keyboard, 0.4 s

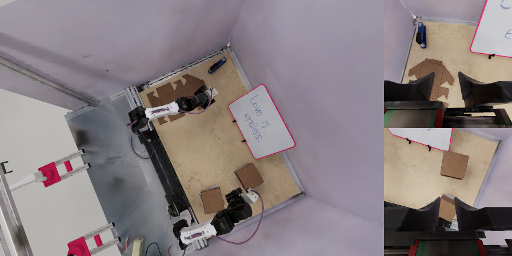R 239 1157 -244, 47 77 43, 67 0 -74, 39. L 95 1316 319, 63 59 51, 58 7 -81, 68. Camera 1490, 0 100 9, 100 0 0

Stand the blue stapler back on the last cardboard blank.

L> d8 f5 w40 k2 q2 j1
